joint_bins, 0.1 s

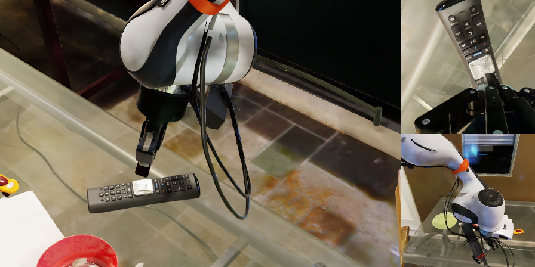R joints -12 19 -3 -129 39 153 -50, 558 -119 69, 22 22 -95, -5 97 22, 0. Camera 329 528 747, 15 -73 -66, -98 -20 0

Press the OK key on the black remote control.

128 128 128 128 127 128 128 0
